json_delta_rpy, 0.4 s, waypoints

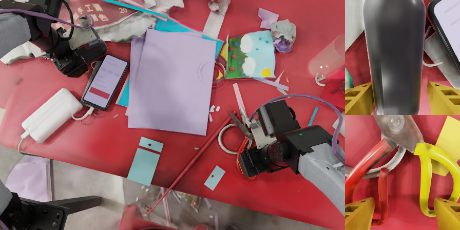R 259 -214 18, -2 -2 -100, 48 -88 0, 68. L 430 336 20, 12 -16 -98, -71 -70 3, 59. Camera 147 9 736, 25 4 -97, 21 -98 2

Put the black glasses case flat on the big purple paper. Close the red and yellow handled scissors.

{"right": {"position": {"x": 9.4, "y": 4.1, "z": -1.1}, "rotation": {"roll": 1.1, "pitch": -2.1, "yaw": 1.0}, "grip": 0.62}, "left": {"position": {"x": 1.5, "y": -3.1, "z": 2.8}, "rotation": {"roll": 0.7, "pitch": -3.2, "yaw": 5.3}, "grip": 0.63}}
